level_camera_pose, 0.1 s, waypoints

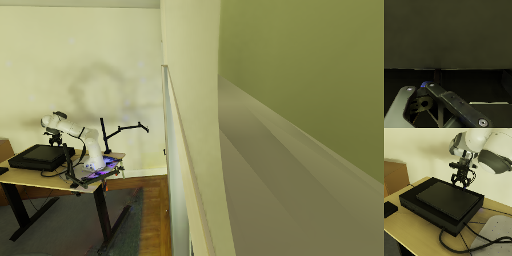R -1517 1140 2002, -6 90 -43, -98 2 17, 75. Camera 1154, 0 41 91, 100 0 0
R121785751494590457402502517075

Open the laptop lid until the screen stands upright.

R119778743493588453401501516075
